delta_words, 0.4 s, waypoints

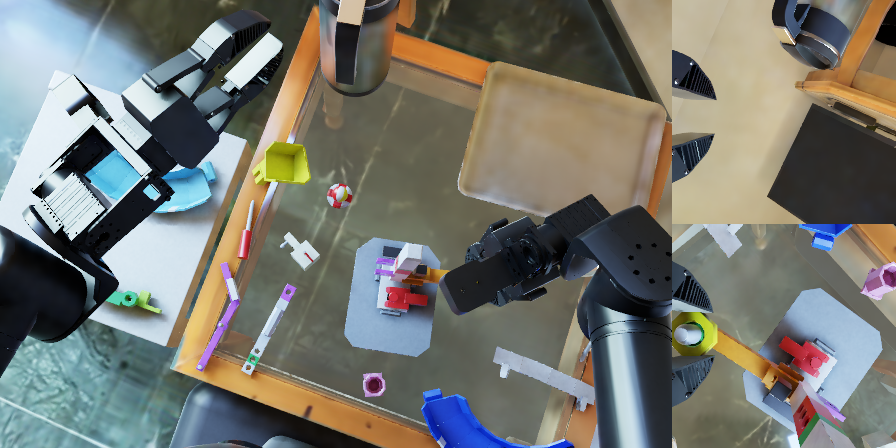R 201 992 117, -17 98 -8, -46 0 89, 35. L -70 657 309, 71 -1 71, -29 -92 27, 29. Camera 1086, 0 98 19, 100 0 0

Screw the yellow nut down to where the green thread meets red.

R right 1 near 2 cw 4 open 13 L right 0 tipaway 0 open 1
